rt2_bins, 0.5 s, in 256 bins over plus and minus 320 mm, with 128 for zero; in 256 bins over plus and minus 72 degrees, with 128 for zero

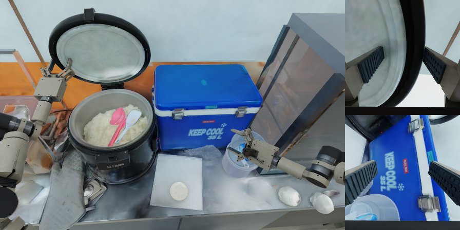R 493 -122 328, 75 57 -35, 48 -11 87, 75. L 769 553 526, 97 -9 25, 10 100 -1, 59. Camera 52 180 988, 66 -8 -75, -8 -100 4

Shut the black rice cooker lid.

0 128 128 128 128 128 128 0 122 130 127 137 127 116 64
